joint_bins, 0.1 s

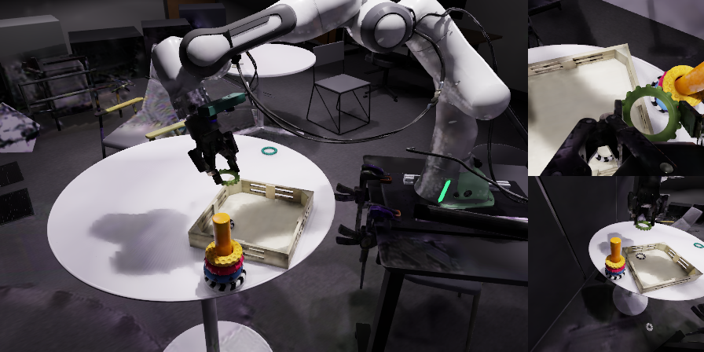R joints 12 45 3 -67 21 88 36, 601 254 226, -47 27 -84, 44 90 5, 64. Camera 405 1069 741, 11 -84 -53, -99 -13 0

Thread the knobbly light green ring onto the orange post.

131 131 130 131 133 131 139 136
